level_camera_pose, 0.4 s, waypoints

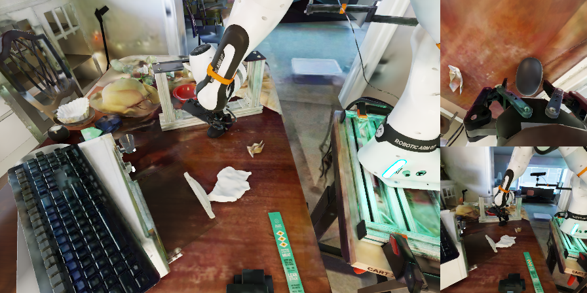R -5 581 703, 16 98 12, -73 3 68, 84. Camera 610, 0 70 71, 100 0 0
R499645426516598512427503568084

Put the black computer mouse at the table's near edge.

R497649427513598513427500569084
